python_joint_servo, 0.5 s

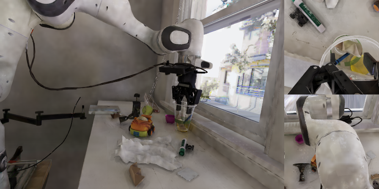R joints 6 20 -8 -89 3 110 -16, 669 -5 113, 1 0 -100, -26 97 0, 53. Camera 304 -579 255, 30 94 -14, 95 -29 8
arm.servo_j([0.113, 0.353, -0.144, -1.550, 0.053, 1.922, -0.286])
arm.gripper.move(0.053)

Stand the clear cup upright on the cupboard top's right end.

arm.servo_j([0.112, 0.343, -0.146, -1.517, 0.050, 1.870, -0.279])
arm.gripper.move(0.054)
